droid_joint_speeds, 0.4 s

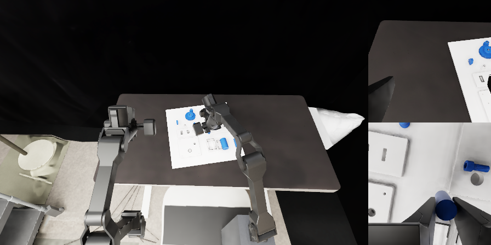R joints 21 131 113 -58 0 0, 469 -69 73, 24 9 -97, 36 -93 0, 13. L joints 1 69 74 -43 0 -1, 353 252 299, 78 0 -62, 2 -100 1, 86. Camera -95 24 945, 57 4 -82, 3 -100 -3

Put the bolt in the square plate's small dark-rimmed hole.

[0.47, -0.31, -0.52, 0.21, -0.03, 0.03, 0.94, 0.00, 0.00, 0.00, 0.00, 0.00, 0.00, 0.00]
